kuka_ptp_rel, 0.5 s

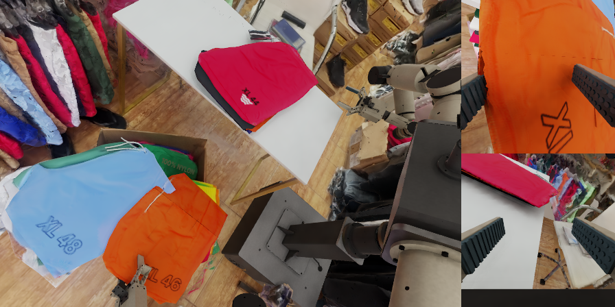R joints -30 46 -51 -119 100 -122 -82, 222 -450 285, 94 1 -34, 13 -93 34, 76. L joints -5 76 -136 -35 -19 81 42, 455 536 12, 46 -52 -72, -10 -84 54, 76. Camera 516 493 914, -9 -49 -87, -75 -53 38

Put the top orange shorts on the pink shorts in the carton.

L: PTP_REL {A1 -1.10, A2 4.57, A3 -2.07, A4 -14.36, A5 -1.97, A6 15.37, A7 -9.73}
